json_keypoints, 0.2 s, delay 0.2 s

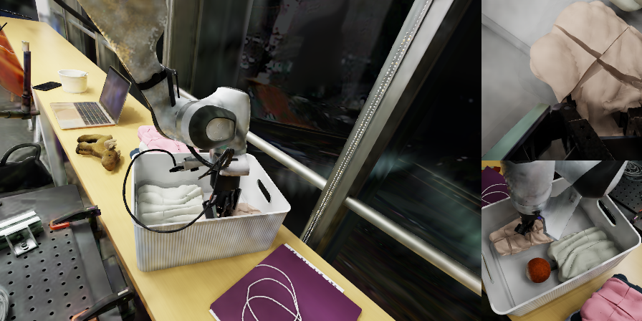R 606 -70 80, -6 -26 -96, 92 35 -15, 38. Camera 292 -411 548, 60 63 -49, 78 -58 21
{"arm": {"points": [612.5, -39.2, 195.6, 578.7, -80.2, 84.2, 632.4, -59.9, 75.6]}}

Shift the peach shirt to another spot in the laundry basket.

{"arm": {"points": [613.2, -39.9, 179.7, 596.3, -73.7, 65.3, 615.0, -66.6, 62.3]}}
